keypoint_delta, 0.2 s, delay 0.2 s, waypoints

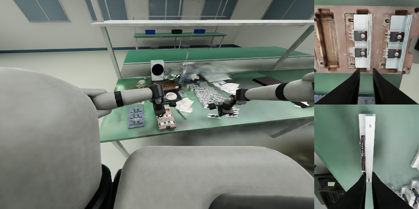R 482 531 410, 10 99 3, 15 -4 99, 8. L 24 490 374, 14 99 4, 19 1 -98, 20. Base. Camera 567, 0 72 70, 100 0 0

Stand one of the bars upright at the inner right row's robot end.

R500501499498500487502499514 L501504494498501499496500508 B500500500
